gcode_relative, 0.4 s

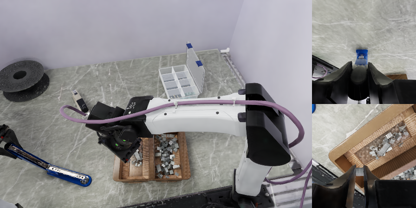R 165 30 108, 28 28 -92, 72 -70 0, 12. L 247 373 93, -8 -16 -98, 90 -43 0, 27. Camera -137 -12 711, 62 -11 -77, -18 -98 0

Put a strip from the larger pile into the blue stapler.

T1 G91 G1 X28.6 Y93.6 Z-23.3 A1.0 B-0.8 C9.4 S7.4
T2 G91 G1 X0.0 Y0.0 Z0.0 A0.0 B0.0 C0.0 S20.6
